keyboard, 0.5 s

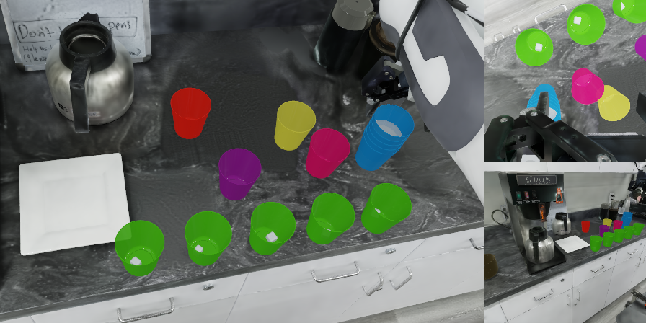R 321 561 460, -4 100 3, -99 -5 15, 88. Camera 854, 13 83 54, 99 -15 0

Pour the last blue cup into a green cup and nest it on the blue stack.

-
